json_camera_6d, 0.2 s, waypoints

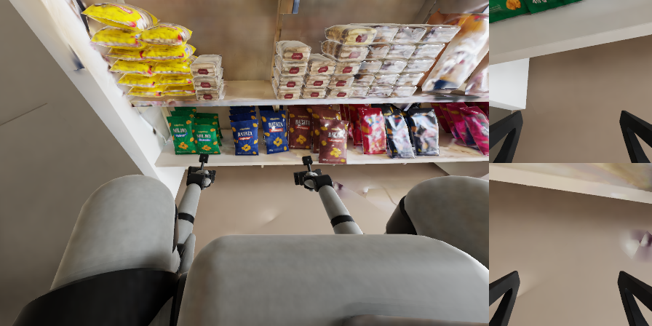R 335 71 816, 11 -3 99, 98 -16 -11, 89. L -230 57 813, -15 -6 99, 97 18 16, 89. Base. Camera 310, 0 -70 -72
{"right": {"position": [0.335, 0.071, 0.816], "rotation": [-0.160, -0.987, -0.013, 0.981, -0.157, -0.111], "gripper": 0.089}, "left": {"position": [-0.230, 0.057, 0.813], "rotation": [0.189, -0.982, -0.032, 0.970, 0.181, 0.160], "gripper": 0.089}, "base": [0.000, 0.000, 0.000]}

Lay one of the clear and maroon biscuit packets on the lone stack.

{"right": {"position": [0.335, 0.051, 0.795], "rotation": [-0.160, -0.987, -0.013, 0.981, -0.157, -0.111], "gripper": 0.089}, "left": {"position": [-0.231, 0.037, 0.793], "rotation": [0.189, -0.982, -0.032, 0.970, 0.181, 0.160], "gripper": 0.089}, "base": [0.000, 0.000, 0.000]}
